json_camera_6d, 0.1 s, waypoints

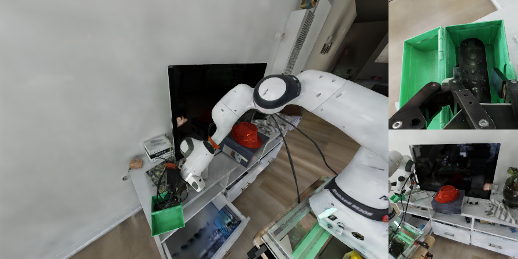R -131 346 589, -57 80 20, -24 -39 89, 43. Camera 1157, 4 -85 -53
{"arm": {"position": [-0.131, 0.346, 0.589], "rotation": [-0.785, -0.461, -0.413, -0.239, -0.389, 0.889], "gripper": 0.043}}

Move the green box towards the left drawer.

{"arm": {"position": [-0.133, 0.347, 0.593], "rotation": [-0.784, -0.471, -0.404, -0.226, -0.389, 0.893], "gripper": 0.039}}
